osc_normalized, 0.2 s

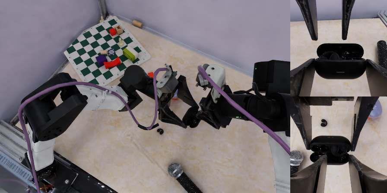R 376 -64 252, 3 70 -71, 100 -7 -3, 31. L 365 -40 209, -9 -99 12, -100 10 2, 69. Camera 142 -5 753, 35 19 -92, 49 -87 1

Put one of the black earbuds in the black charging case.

[-0.029, -0.013, 0.063, -0.037, 0.000, -0.063, 0.02, 0.000, 0.000, 0.000, 0.000, 0.000, 0.000, 0.36]
